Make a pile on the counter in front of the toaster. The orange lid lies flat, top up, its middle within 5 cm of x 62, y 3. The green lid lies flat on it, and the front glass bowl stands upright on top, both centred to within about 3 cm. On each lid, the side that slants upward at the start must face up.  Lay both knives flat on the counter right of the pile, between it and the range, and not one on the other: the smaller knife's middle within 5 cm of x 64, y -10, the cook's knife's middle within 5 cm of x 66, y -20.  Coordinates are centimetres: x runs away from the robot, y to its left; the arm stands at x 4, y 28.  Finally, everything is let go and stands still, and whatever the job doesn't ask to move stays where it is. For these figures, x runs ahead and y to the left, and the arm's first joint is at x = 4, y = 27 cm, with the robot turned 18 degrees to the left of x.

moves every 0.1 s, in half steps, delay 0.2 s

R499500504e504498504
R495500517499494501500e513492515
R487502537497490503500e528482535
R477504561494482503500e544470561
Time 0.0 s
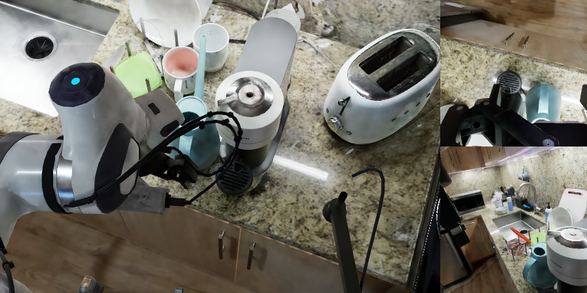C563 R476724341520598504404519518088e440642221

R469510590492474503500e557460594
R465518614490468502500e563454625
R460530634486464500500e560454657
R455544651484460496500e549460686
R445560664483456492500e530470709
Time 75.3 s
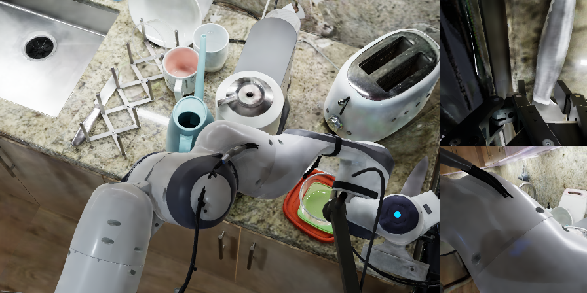C563 R609812349534592521412523541038e483700329

R497494500
R497494500
R497494500
R497494500
R497494500
R497494500
R497496500
R496498499
R496500499
R494500497
R496502496
R496500499
R496500499
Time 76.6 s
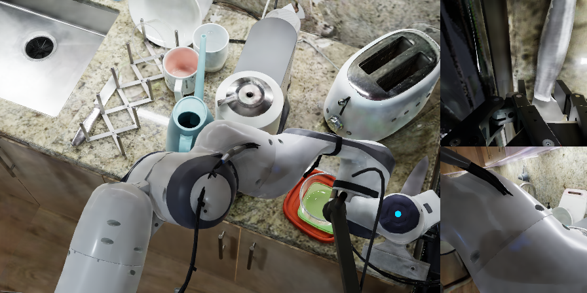C563 R609811349534592521412523541038e483700329

hold
hold
hold
hold
hold
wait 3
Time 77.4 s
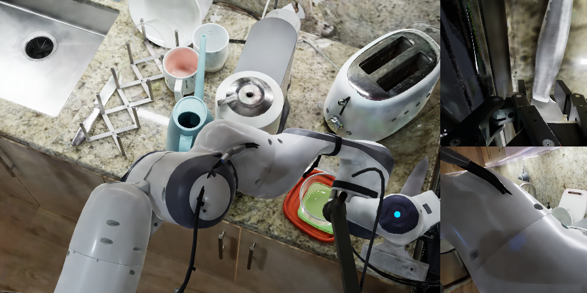C563 R608811349534592521412523541038e483699329

hold
R497470497
R493440496
R491426524491500495500
R484426554483502489500
R454426589483502495500
R426426609486502503500
R390424591489504514500
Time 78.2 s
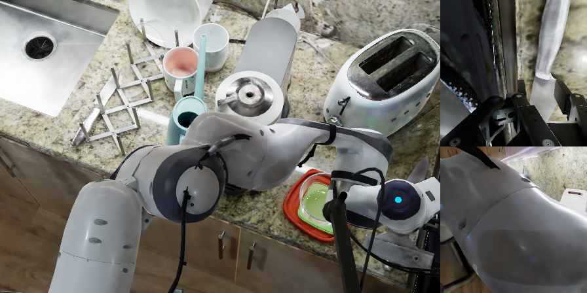C563 R608800353536591519412527539038e478694330

R367420566493506524500
R346430524495510528500
R332444496495512528500
R320464474493512527500e399394464
R311480463491510524500e396398455
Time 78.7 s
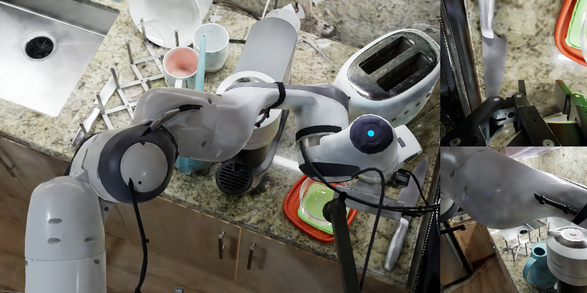C563 R586787369527595514410521537038e460687333

R310494456489508520500
R311498451489506517500
R317500448489506514500
R321498450490506510500
R327496458495508509500
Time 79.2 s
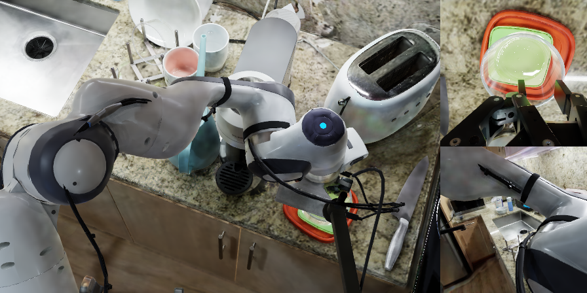C563 R551787363513599508408509539038e441672326

R330492467496510507500e412426413
R334488479500512506505e420428404
R336484492503512503505
R338478510504512501500
R341476524506510500500
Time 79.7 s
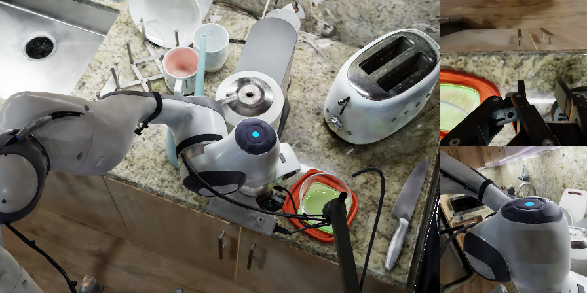C563 R515791355503600502408502540041e421662314

R345470545504508499500e442460402
R351466559504506496500e446470409
R357460576501504493500
R362456589500504492500
R368452603500502492500
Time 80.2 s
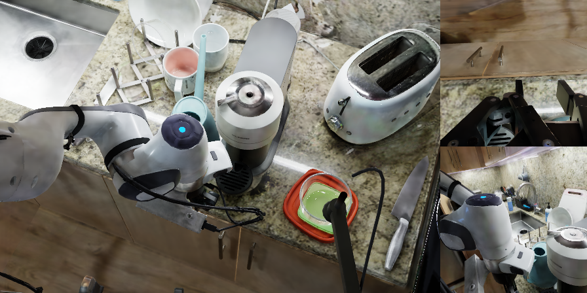C563 R479791357498600500409498540043e407656297

R369448619498502490500
R381446638500502489500
R391446651503502486500e461540512
R401452663505502486500e462550530
R407458672508502486500
